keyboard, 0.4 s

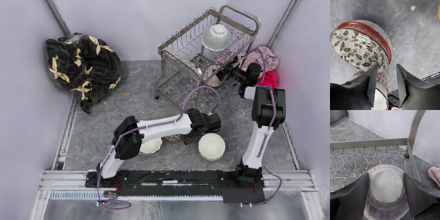R 264 810 724, -70 1 71, 71 5 70, 57. L 53 860 349, -6 94 33, 49 31 -81, 31. Camera 954, -3 87 50, 100 3 0

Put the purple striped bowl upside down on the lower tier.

R> a3 f9 w2 k3 l2 x40 L> f1
